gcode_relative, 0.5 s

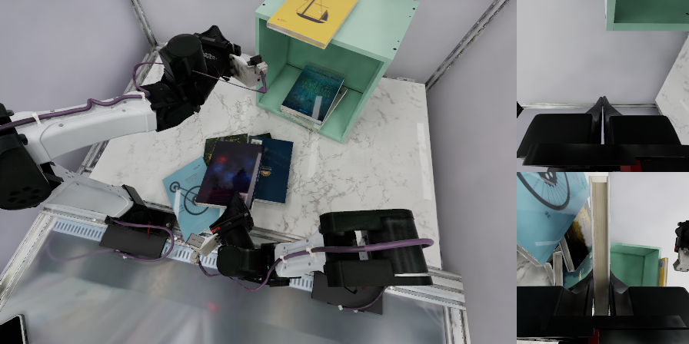R 94 35 111, 77 61 -18, 15 11 98, 18. L 405 135 352, 99 -16 -1, -1 0 -100, 0. Camera -93 -68 717, 41 9 -91, 21 -98 0

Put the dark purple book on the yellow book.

T1 G91 G1 X0.4 Y0.5 Z0.8 A-0.3 B-0.2 C0.1 S0.0
T2 G91 G1 X0.0 Y0.0 Z-0.4 A-0.2 B0.0 C0.0 S0.0
